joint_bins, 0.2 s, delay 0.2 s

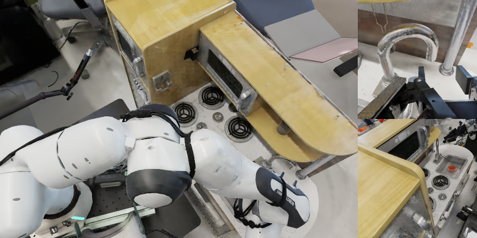R joints -21 59 -16 -89 110 126 40, 698 -313 157, 82 30 -49, 36 -93 4, 47. Camera 231 -318 1149, 23 38 -90, 86 -51 0

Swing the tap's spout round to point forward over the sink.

128 132 130 135 127 129 130 137
